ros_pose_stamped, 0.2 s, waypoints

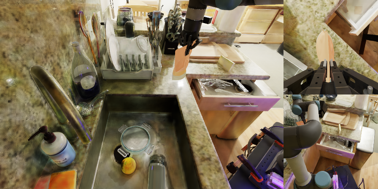R 613 37 194, 0 0 -100, -99 -11 0, 5. Camera 209 609 502, 59 -44 -68, -58 -81 2
pose: {position: {x: 0.6133, y: 0.0372, z: 0.1942}, orientation: {x: 0.746, y: -0.666, z: 0.000, w: 0.001}}
gripper: {position: 0.0045}

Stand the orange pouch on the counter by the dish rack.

pose: {position: {x: 0.6200, y: 0.0434, z: 0.1722}, orientation: {x: 0.747, y: -0.664, z: -0.003, w: 0.001}}
gripper: {position: 0.0002}
